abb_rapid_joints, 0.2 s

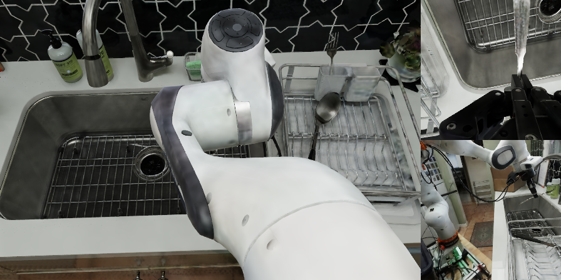R joints -25 -12 -15 -129 -5 139 19, 438 -378 188, 27 -23 -93, 83 55 11, 5. Camera 138 -32 778, 37 -38 -85, -74 -67 -2
MoveAbsJ [-25.3,-12.1,-15.1,-128.6,-4.7,139.1,19.5], vmax, fine, tool0;
g_MoveTo 5.1;

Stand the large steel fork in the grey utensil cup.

MoveAbsJ [-26.5,-15.8,-18.6,-131.1,-4.7,141.4,12.5], vmax, fine, tool0;
g_MoveTo 0.0;
